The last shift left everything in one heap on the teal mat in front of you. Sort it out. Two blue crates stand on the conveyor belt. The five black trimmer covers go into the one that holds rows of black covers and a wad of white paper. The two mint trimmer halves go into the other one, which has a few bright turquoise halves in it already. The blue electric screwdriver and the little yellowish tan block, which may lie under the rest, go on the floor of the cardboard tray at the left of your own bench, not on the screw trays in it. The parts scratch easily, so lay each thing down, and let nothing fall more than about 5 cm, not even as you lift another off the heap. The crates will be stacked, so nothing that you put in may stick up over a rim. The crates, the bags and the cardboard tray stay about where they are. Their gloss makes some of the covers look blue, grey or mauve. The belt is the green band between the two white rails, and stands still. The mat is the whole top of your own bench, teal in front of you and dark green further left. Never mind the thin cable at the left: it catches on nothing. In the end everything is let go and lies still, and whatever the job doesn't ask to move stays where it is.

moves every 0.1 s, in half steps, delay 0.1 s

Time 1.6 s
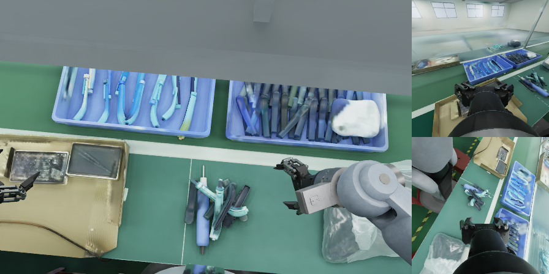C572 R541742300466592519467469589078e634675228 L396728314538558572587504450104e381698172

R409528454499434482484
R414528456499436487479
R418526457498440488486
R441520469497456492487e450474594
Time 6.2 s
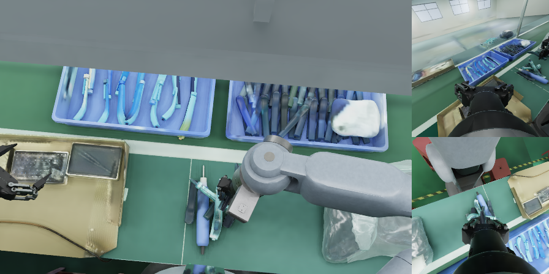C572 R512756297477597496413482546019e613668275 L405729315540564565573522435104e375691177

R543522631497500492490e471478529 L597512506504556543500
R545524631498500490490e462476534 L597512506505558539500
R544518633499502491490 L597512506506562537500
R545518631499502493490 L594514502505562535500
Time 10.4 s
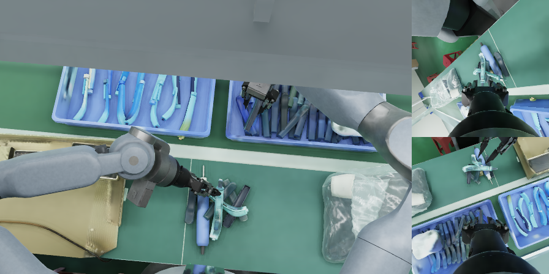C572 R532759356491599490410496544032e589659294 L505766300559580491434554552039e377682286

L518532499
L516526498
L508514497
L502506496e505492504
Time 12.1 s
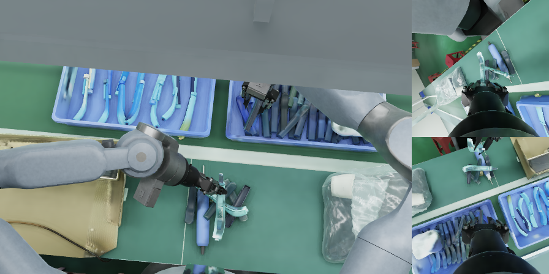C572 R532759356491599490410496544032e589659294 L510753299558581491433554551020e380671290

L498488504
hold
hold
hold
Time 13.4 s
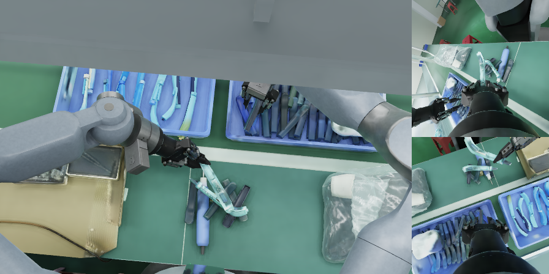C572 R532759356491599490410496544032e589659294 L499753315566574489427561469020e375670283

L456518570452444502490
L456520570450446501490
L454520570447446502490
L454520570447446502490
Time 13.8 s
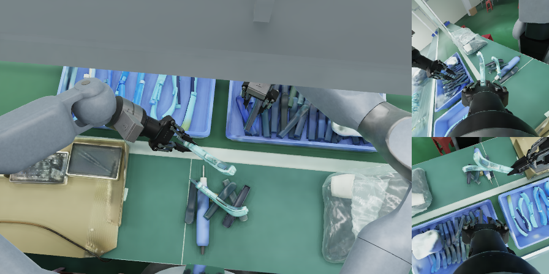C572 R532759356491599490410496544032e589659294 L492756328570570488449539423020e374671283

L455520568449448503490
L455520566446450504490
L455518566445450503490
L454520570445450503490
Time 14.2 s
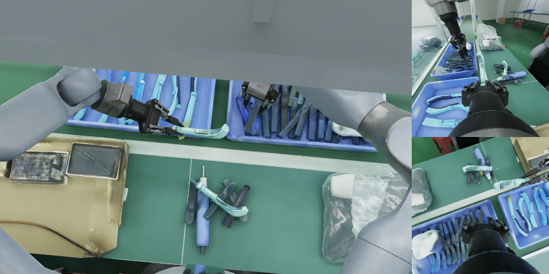C572 R532759356491599490410496544032e589659294 L484758340574566488482502402020e377674286

L454520570445450503490
L454520570445452503490
L451520571443454502490
L452526569442454504490
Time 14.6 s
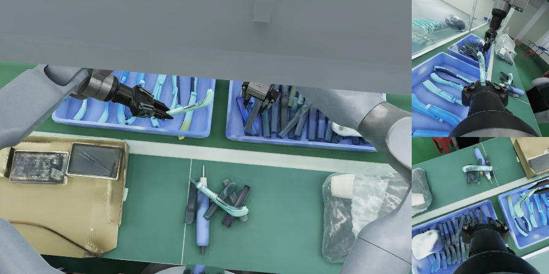C572 R532759356491599490410496544032e589659294 L477761354577562487516460410020e381677291

L454532565442454504490
L466550546460468503490
L475570533477480503490e545524534
L488566514488490502490e540516529
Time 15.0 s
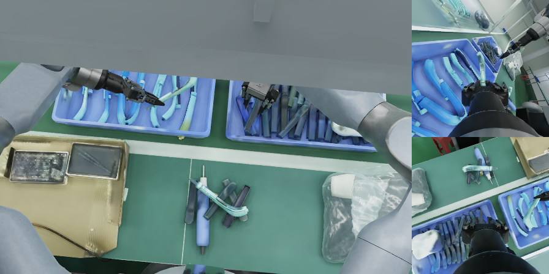C572 R532759356491599490410496544032e589659294 L470768365580558487538433436020e389683297

L489558506
L492540503
L497530501
L499512502e513498510
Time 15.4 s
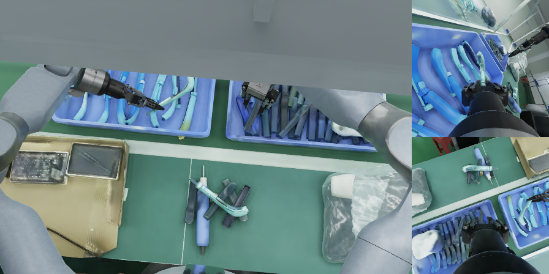C572 R532759356491599490410496544032e589659294 L469779366580559487540432439020e394686301

Le510490508
L497498503
L501496503
L501496503
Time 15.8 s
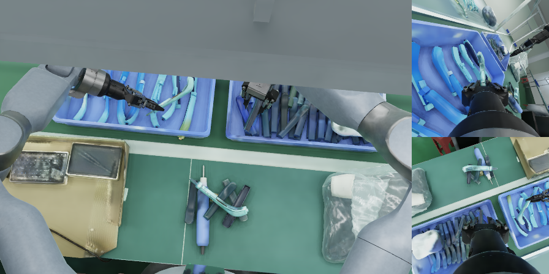C572 R532759356491599490410496544032e589659294 L469780366580559487540432439020e396686302

L501496503
hold
hold
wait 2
L500500500500500500515
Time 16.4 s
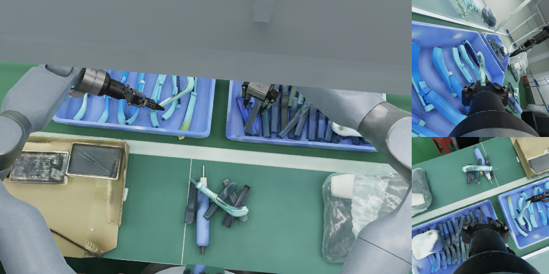C572 R532759356491599490410496544032e589659294 L469780366580559487540432439020e396686302

L500500500500500500515
L500500500500500500513
hold
L480486502e505478504
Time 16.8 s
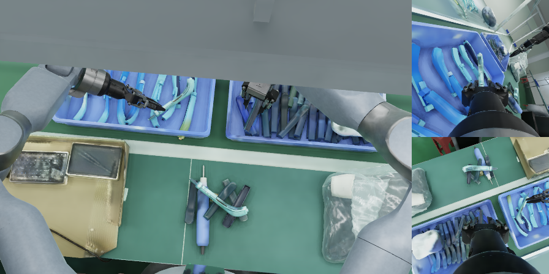C572 R532759356491599490410496544032e589659294 L469780366580559487540432439033e396685302

L458472507e501470503
L457444510517508507500
L469424507531516509500
L502418484547528511500
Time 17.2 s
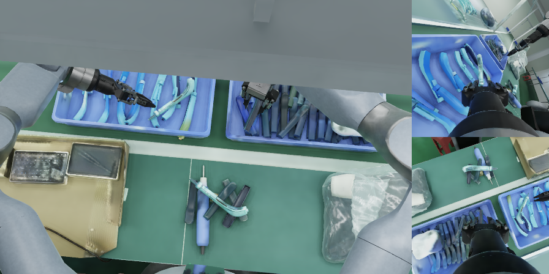C572 R532759356491599490410496544032e589659294 L462772367578562489539438432033e393678301

L524434458559538516500
L551456413554542516500
L565476384550542516500
L571494365546546519500
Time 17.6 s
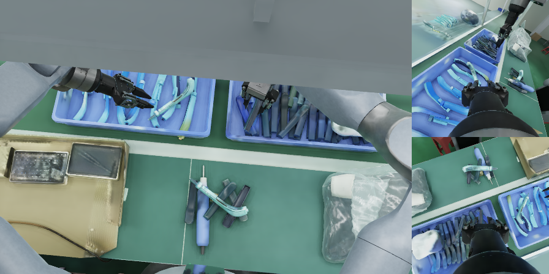C572 R532759356491599490410496544032e589659294 L465762359567574499525476406033e382661289

L572498368546548519500
L571498369545550521500e474482459
L568500368543550522500e484484472
L571498371542552524500
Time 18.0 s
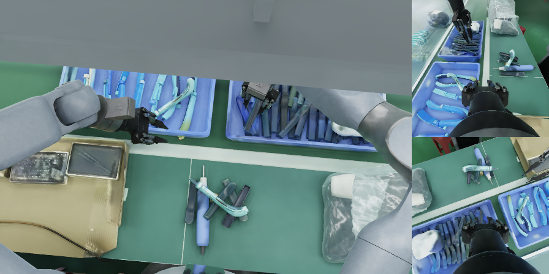C572 R532759356491599490410496544032e589659294 L476763335554584507493513401033e376655280

L567500370539552525500
L561500374535552525500
L555502378532550528500
L543502407526538521500
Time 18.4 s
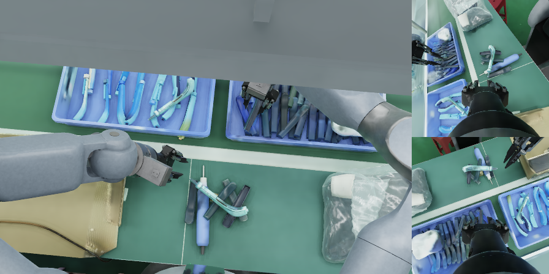C572 R532759356491599490410496544032e589659294 L487764312540590516455534418033e381648283

L531500431516530513500
L515502465508514508500e541474521
L508500486e522482509
hold
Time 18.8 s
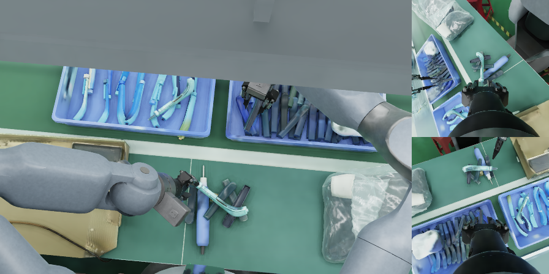C572 R532759356491599490410496544032e589659294 L492764301534592519439537430033e392641291

hold
hold
L512526503
L525552508498502499500
L527562509
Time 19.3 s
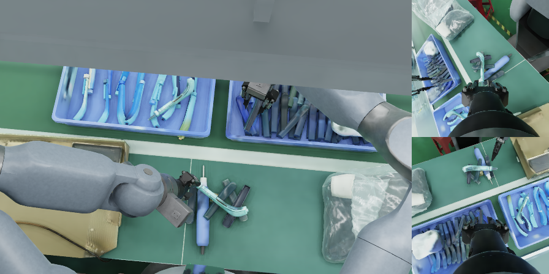C572 R532759356491599490410496544032e589659294 L494767301534592519438537431033e396642293

L524556514e561516547
L517544511e557502534
L509534510
L504518506
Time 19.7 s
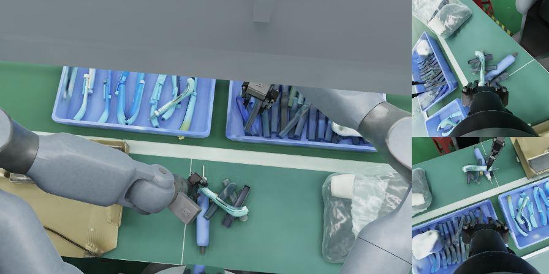C572 R532759356491599490410496544032e589659294 L498777303535592518438537431033e405645302

L502506501e511498505
L502500501500500500467e508494501
L501500503502500501467
L499500502500500500478
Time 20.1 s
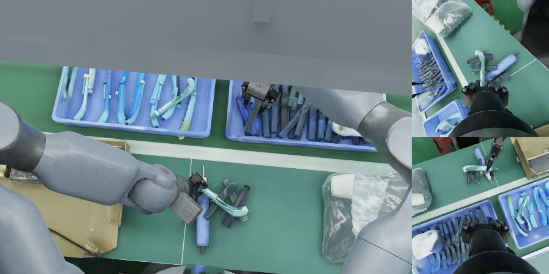C572 R532759356491599490410496544032e589659294 L499779303534592518438537431020e408646303

L500500500500500500483
L500500500500500500483
L501500503500500500483
L502486501
L500470500
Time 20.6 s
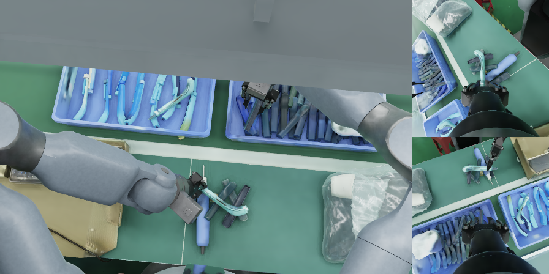C572 R532759356491599490410496544032e589659294 L498778304534592518438537431018e407645302

L502446501
L501432498e499430461
L503432499e504426458
L500442500
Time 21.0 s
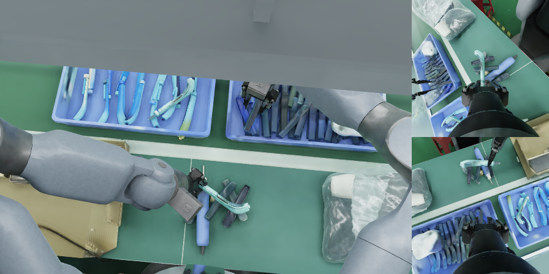C572 R532759356491599490410496544032e589659294 L499768304535592518438537430018e406637297

L499470497
L503490499
hold
hold
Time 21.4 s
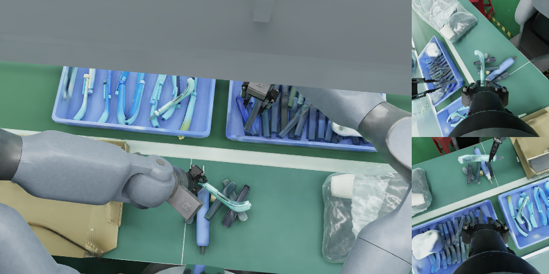C572 R532759356491599490410496544032e589659294 L499762304534592518438537431018e404631293

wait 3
L483502519494488498490
L468502541492476494490
L446504577486460492490
L435504594480450490490e446516469
R494504474500504504500e512476488 L426502612482446491490e449518470
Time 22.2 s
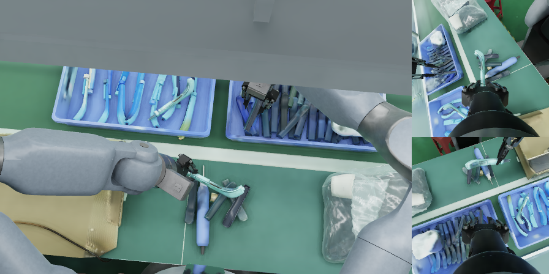C572 R532759356491599490410496544032e589659293 L492763312535592516455531416018e397634290

R485508446501506507500e530472474 L425502614482446491490
R481510410502506510500 L426504612480444490490
R469512386500508515500 L423506609480444492490
R467514370499508517506 L420506610480446492490
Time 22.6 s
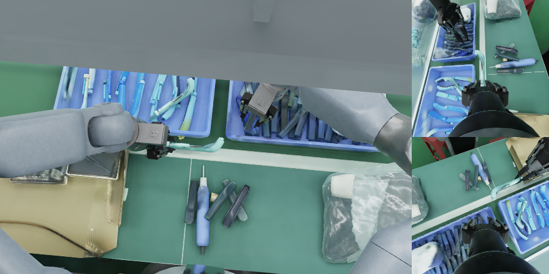C572 R528761344483598492414489549032e597656288 L478764333536592515494519402018e388639285

R466514369499508517506 L419506612480446492490
R464514366499508517507 L419506612480444492490
R466514369499508517500 L421504612482444492490e513512521
R467514371499506517505 L423514607481446494490e525512530
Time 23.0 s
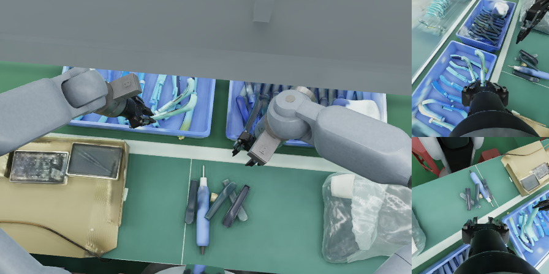C572 R522764319470595495420478556040e611657276 L464765353537592514533501406018e386645287

R467514376498506514500 L424524600480448496490
R474512401497504512500 L445554566488468497490
R482508428498502510500 L469574537498488499490
R493504465 L489568511e526522530
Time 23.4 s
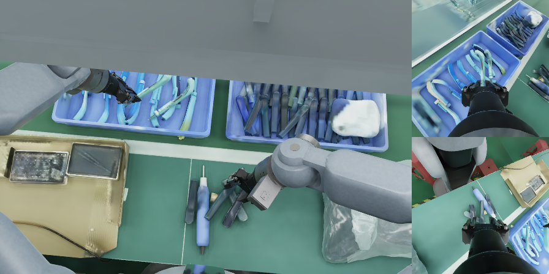C572 R516766299461592497426471560043e619661267 L452772369536592514557489419018e390650293

R498502484 L493548506e527510524
L493530506
L492528503
L496514505
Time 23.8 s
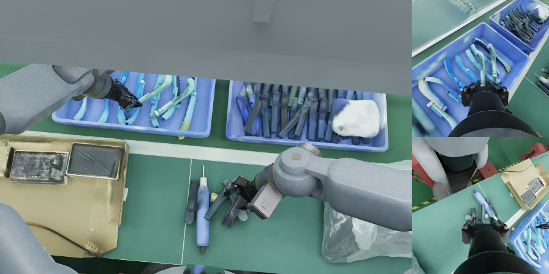C572 R516766295460591496426470561043e620662265 L452782370537592514558489419018e394653297

L496504505
L498498506
L498498504
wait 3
R483532499500500500496 L499498502500500500515
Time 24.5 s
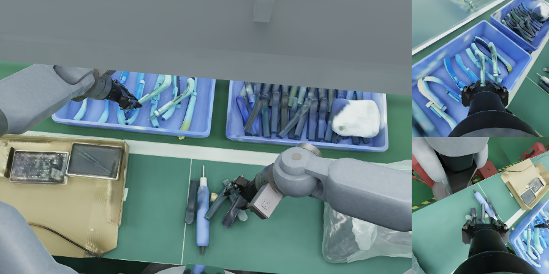C572 R516766295460591496426470561043e620662266 L451783370536592514558489419018e394654298

R464562498501498498500 L500498500500500500515
R463576491497496497494 L500500500500500500513
R467572495
R479556498 L499472497e506474496
